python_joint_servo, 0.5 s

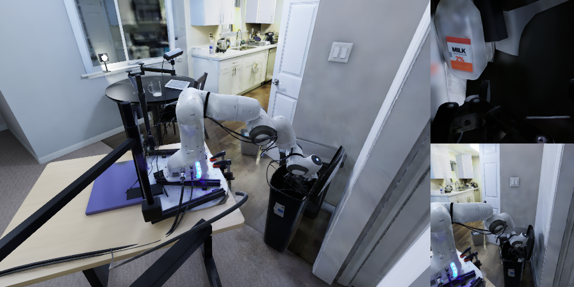R joints -14 95 14 -56 12 143 -56, 640 7 -282, -4 37 -93, -53 78 33, 88. Camera -142 -825 709, 25 81 -53, 96 -29 0
arm.servo_j([-0.243, 1.659, 0.245, -0.976, 0.203, 2.503, -0.973])
arm.gripper.move(0.088)

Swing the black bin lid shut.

arm.servo_j([-0.235, 1.478, 0.231, -1.208, 0.213, 2.612, -0.954])
